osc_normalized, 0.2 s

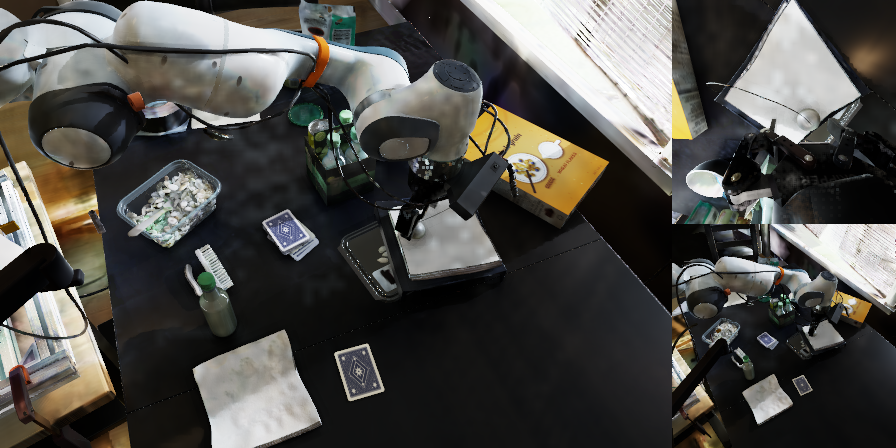R 716 -317 80, 1 5 -100, -93 -36 -3, 88. Camera 265 -736 844, 33 52 -79, 84 -54 -1

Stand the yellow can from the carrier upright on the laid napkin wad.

[-0.014, 0.030, 0.208, -0.013, 0.002, -0.001, -1.00]
